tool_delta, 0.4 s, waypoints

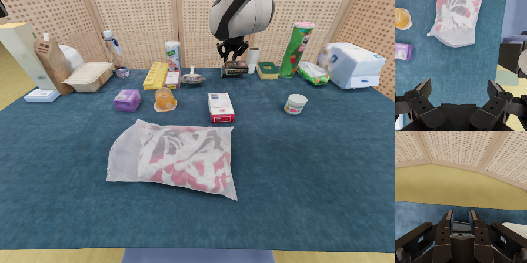R 142 288 746, 1 91 41, 100 -4 6, 26. L -268 32 216, 2 100 0, 4 0 -100, 85. Camera 337, -1 71 70, 100 2 0

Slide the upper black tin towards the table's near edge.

R473486482516503470500 L501491508500500494500
